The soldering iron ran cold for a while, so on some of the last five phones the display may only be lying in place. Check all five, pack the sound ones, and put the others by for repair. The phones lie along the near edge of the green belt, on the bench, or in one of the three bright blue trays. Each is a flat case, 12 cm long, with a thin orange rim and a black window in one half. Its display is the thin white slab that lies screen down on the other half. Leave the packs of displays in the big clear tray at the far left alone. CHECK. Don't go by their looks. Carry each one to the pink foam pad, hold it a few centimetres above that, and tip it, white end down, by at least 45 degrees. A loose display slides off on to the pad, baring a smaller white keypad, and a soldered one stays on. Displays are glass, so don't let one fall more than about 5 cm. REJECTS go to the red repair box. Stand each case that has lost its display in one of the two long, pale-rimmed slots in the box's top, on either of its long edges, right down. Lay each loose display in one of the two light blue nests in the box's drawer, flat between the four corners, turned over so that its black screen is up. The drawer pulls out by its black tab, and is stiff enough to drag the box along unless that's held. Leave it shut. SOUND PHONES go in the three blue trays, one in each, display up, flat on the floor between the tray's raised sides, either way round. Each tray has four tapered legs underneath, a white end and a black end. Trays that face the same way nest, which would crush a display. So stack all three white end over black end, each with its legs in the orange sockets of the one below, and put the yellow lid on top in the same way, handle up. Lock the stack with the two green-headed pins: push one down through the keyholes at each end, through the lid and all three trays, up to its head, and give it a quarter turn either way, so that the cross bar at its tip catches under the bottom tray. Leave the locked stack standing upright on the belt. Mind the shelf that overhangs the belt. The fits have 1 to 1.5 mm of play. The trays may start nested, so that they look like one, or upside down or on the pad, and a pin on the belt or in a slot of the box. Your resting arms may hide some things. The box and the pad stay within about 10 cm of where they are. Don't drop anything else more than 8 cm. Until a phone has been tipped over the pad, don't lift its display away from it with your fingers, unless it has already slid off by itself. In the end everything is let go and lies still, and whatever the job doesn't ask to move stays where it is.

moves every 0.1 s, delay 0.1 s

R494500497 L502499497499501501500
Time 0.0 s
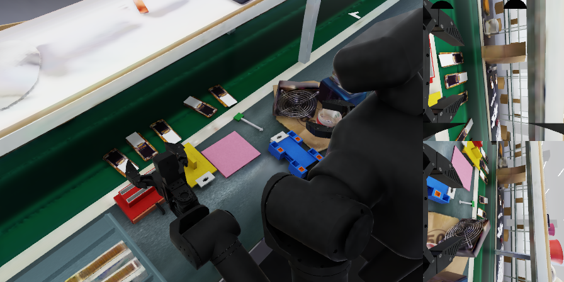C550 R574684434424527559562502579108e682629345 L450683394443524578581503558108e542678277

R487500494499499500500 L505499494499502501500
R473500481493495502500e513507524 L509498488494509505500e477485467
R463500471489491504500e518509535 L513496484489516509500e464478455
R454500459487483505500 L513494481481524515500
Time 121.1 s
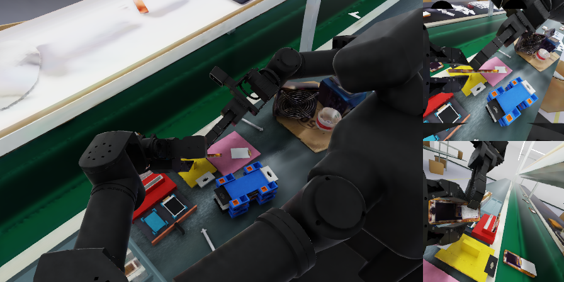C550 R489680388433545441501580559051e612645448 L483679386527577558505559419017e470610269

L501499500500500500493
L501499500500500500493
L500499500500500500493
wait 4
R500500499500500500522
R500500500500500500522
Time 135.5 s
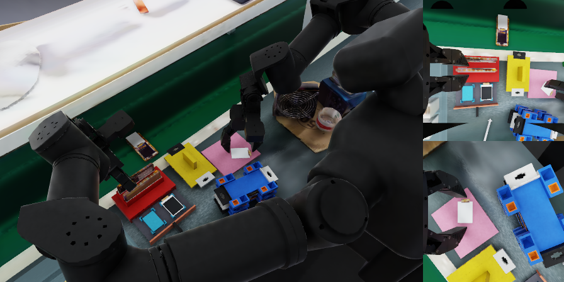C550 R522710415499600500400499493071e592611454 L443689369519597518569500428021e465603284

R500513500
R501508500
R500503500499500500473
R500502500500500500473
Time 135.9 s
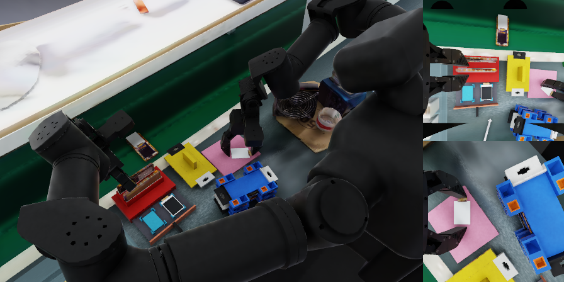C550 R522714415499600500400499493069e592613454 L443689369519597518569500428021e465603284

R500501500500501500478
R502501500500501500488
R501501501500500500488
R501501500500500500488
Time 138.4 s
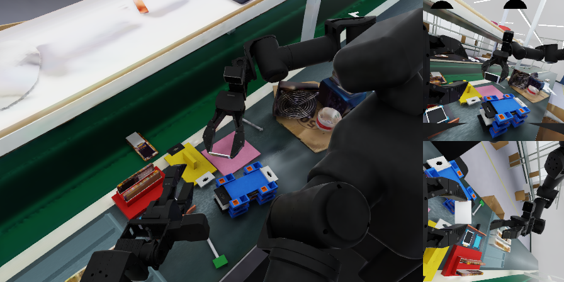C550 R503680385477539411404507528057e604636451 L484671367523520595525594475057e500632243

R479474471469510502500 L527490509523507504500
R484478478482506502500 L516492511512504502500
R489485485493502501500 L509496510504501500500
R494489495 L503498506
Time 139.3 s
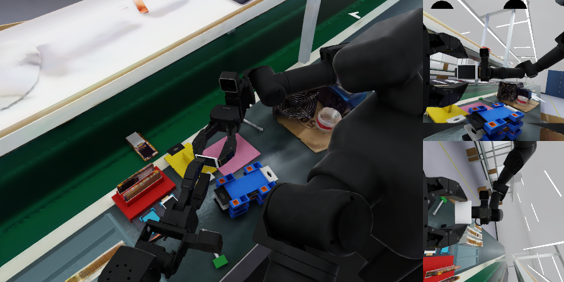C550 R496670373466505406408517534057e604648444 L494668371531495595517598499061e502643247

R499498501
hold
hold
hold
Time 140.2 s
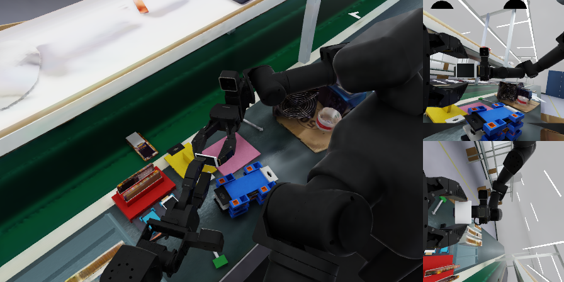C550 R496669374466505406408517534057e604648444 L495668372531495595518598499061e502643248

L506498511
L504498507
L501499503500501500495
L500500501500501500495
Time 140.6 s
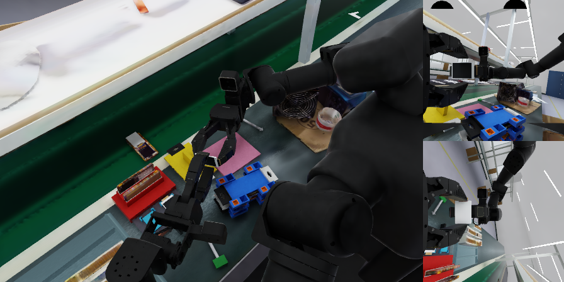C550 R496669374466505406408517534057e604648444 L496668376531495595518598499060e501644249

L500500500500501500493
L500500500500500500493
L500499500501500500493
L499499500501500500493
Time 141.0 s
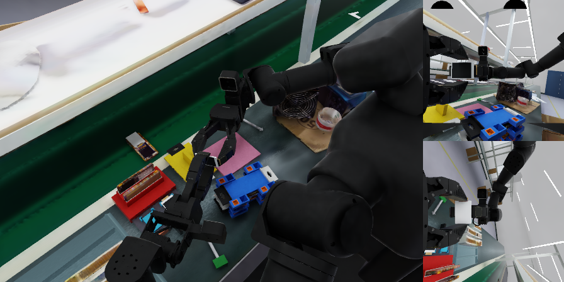C550 R496669374466505406408517534057e604648444 L496668376531495595518598499053e500644249

L500500500500500500493
L500500500500500500493
L500500500500500500493
L500500500500500500493
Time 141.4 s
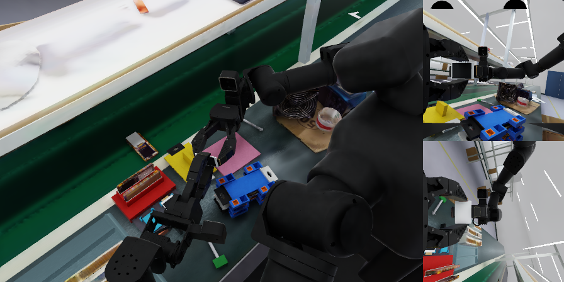C550 R496669374466505406408517534057e604648444 L496668376531495595518598499044e500644249

L500500500500500500493
L500500500500500500493
L500500500500500500495
L500500500500500500495
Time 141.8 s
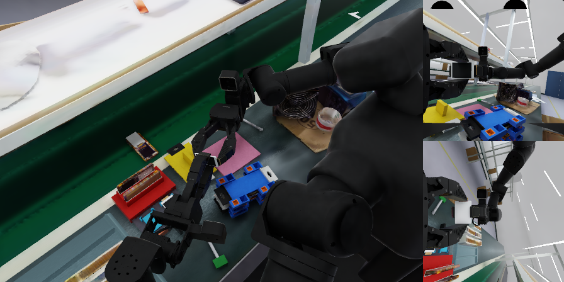C550 R495669374466505406408517534057e604648444 L496668376531495595518598499041e500644249

L500500500500500500506
hold
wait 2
R500501500500500500518
R500501500500500500518
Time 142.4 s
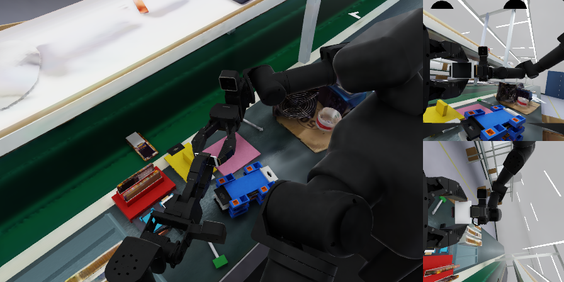C550 R495669374466505406408517534058e604648444 L496668376531495595518598499041e500644249

R500501500500500500515
R500500500500500500506
hold
hold
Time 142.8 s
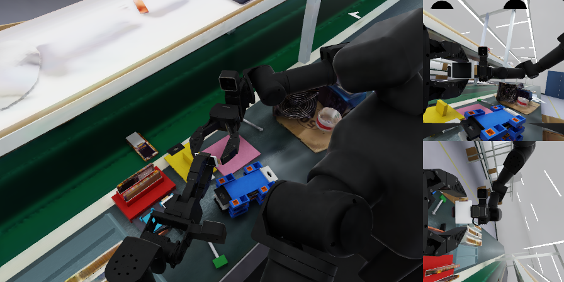C550 R495669374466505406408517534074e604648444 L496668376531495595518598499041e500644249

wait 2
R501500503
R502500506
R505499514 L499501499
R507498520 L498502499
R504497515 L483517491489504509500
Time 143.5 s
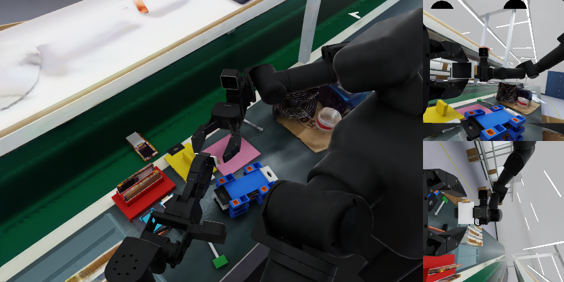C550 R497670377467505406408517534074e605647445 L496668376531495595518598500041e499643250

R500498507 L469531484479509517500
R499498501 L462530483473511524500
R499498500 L467528484471511526500
R500497500 L469525484471512526500
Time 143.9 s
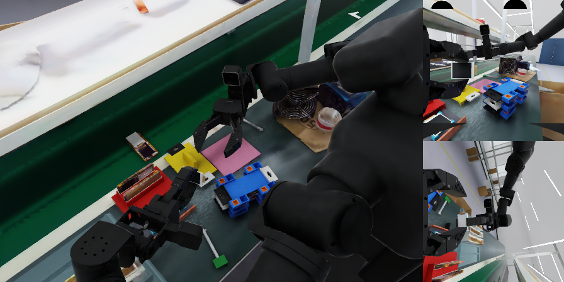C550 R498670380466506406408517535074e606647445 L486680370539533586492594468041e487629253

R500497500 L469527483470512525500
R499498500 L467527483470512525500
L467527483470512525500
L469529483469512525500
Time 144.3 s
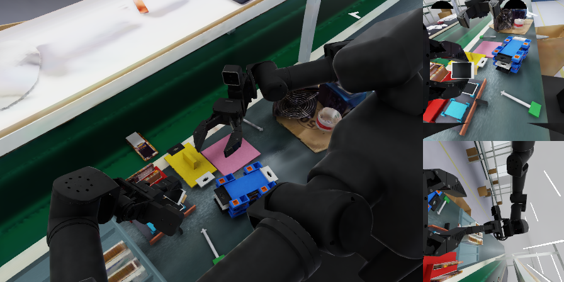C550 R498669379466505406408517534074e606647446 L473691363531578554454562437041e473608266

L472530482469511525500
L477528484472510523500
L482526485475509519500
L489522489484506511500
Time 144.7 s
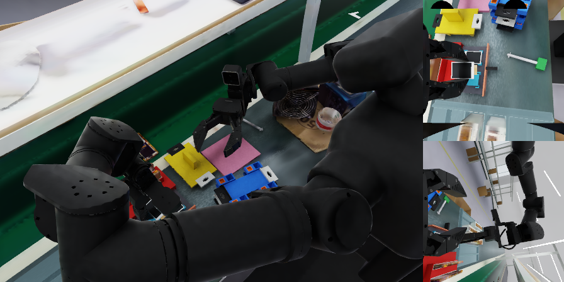C550 R497669380466505406408517534074e606647446 L461702357505599513431513429041e465591288

L493519493492503505500
L495510497497501502500
L498503499
hold
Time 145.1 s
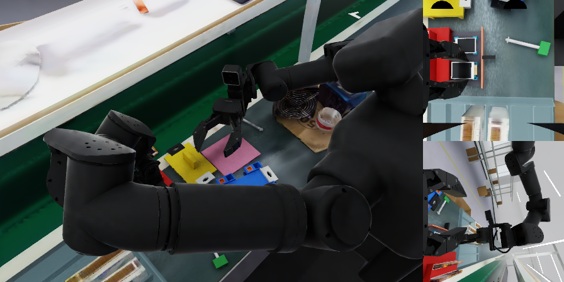C550 R497669379466505406408517534074e606647445 L459708354499600502427500431041e464589299

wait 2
L499503500
L499506500
L499507500
L499506501
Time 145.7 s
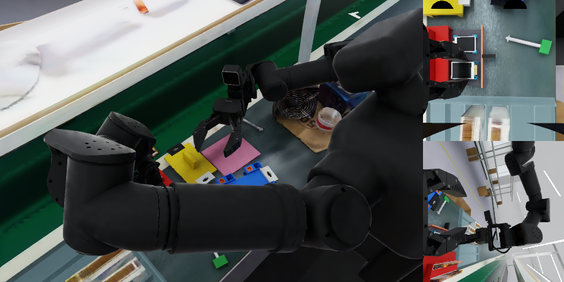C550 R497669379466505406408517534074e606647445 L458710354498600502427500431041e464590299

L500506501
L500504501
L500502501
hold
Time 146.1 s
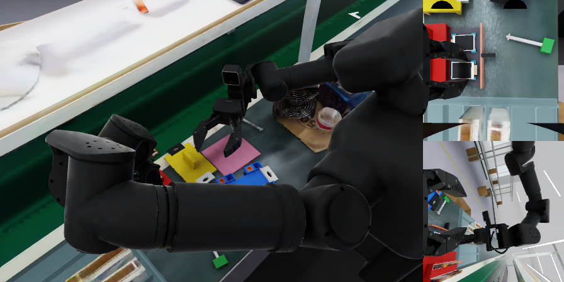C550 R497669379466505406408517534074e606647445 L458711354498600502427500431041e464591300

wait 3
L500501502
L500502501
L500503500
L500504500
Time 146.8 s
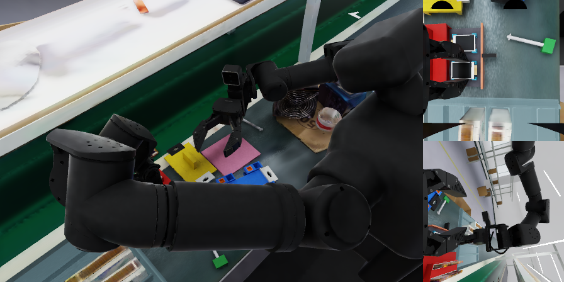C550 R497669379466505406408517534074e606647445 L458712354498600502427500431041e464591301

L500504500
L501504500
L500500500
L500500500
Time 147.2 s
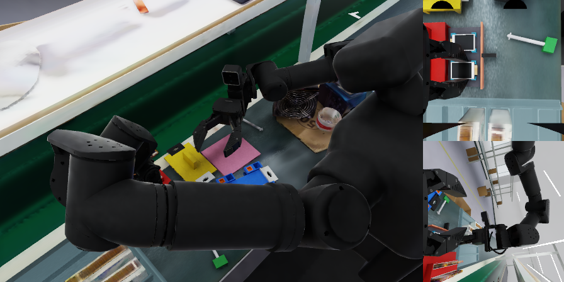C550 R497669379466505406408517534074e606647445 L458713354498600502427500431041e463591301

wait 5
L501500499
hold
L501501499
L501502498
L500502499
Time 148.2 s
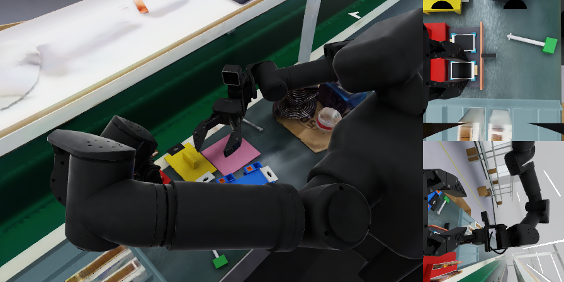C550 R497669379466505406408517534074e606647445 L458713354498600502427500431041e463591301

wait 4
L501501498
L501500497
L501500498
hold
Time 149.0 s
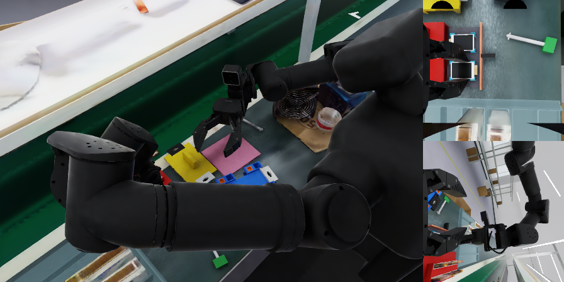C550 R497669379466505406408517534074e606647445 L458714354498600502427500431041e463591301

hold
hold
L500500499500500500514
L500500499500500500513
L500500499500500500510
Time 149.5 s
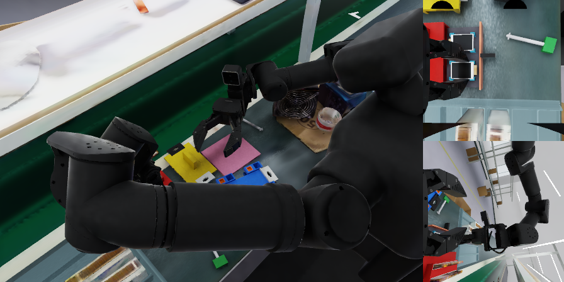C550 R497669380466505406408517534074e606647445 L458714354498600502427500431046e463591301

hold
hold
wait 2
L500496500
L500492500
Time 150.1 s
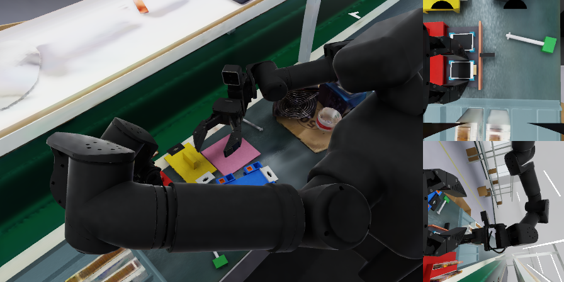C550 R497669380466505406408517534074e606647445 L458713354498600502427500431053e464591300

L501482500
L501474500
R487507503502502499500 L502471501
R474514506505504498500 L504471500
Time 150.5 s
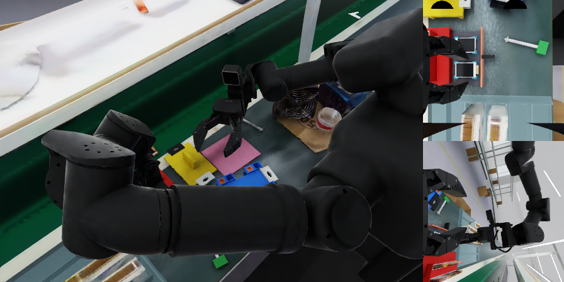C550 R497669380465506406408517535074e605646445 L459706353498600502427500431053e465588297

R456521508513511495500 L515480495500500500493
R444526511521516492500 L524489493500500500493
R442524511524516492500 L532497490500500499486
R442522510524515493500 L532499490500500499489
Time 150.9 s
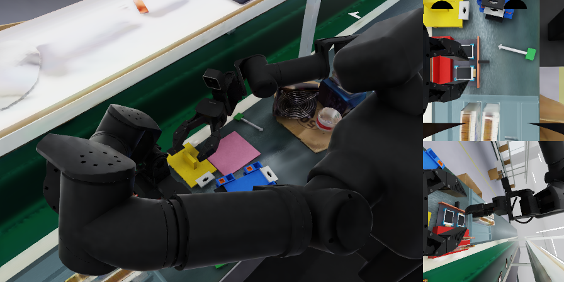C550 R478679384451528418417515554074e596643444 L465699351498600502427499431047e466586291

R450524508522514495500e466491488 L529504490500500499491
R457525507520513496500e468495484 L524508492500500499495
R474521503511508497500 L515511495
R488516500505503499500 L508511497
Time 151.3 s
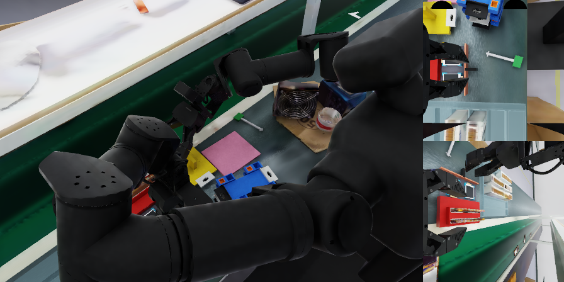C550 R458688387439552440430501572074e584639440 L475701348498600502428500431037e467587287

R497512503 L504507499
R500506500 L503503500
hold
hold
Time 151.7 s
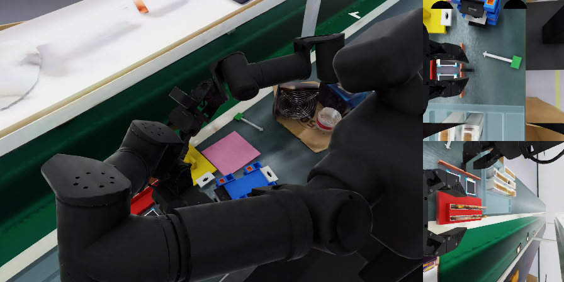C550 R457691388438555443432500573074e581639438 L476703347499600501428500431036e466589287

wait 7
R499503500 L500502500
R498505499 L500504500
R497511496 L499509499
R495515494 L499513500
R494521492 L499516499
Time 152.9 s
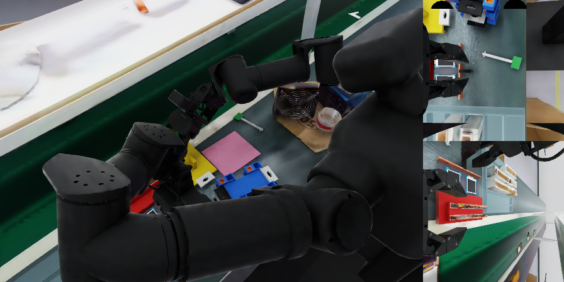C550 R455694387438555444432499573074e580640436 L477706348499600502428500431036e466589288

R492524491 L499517499
R493523491 L499514499
R494520492 L499511499
R496513495 L499507500
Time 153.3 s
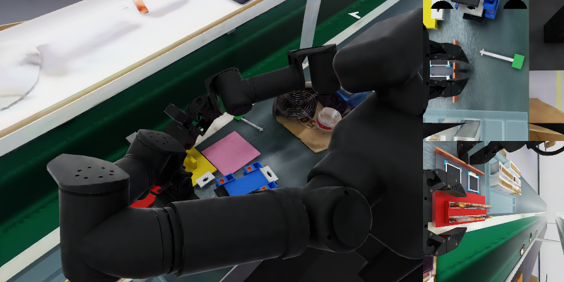C550 R452703384438555443432499573074e577643431 L477711347499600501428500431036e465591291

R498509497 L499505500
R499504499500500499466 L499502500500501500465
R500501499500500499466 L499501500500500500465
R500500499499500500473 L499500500499500500474
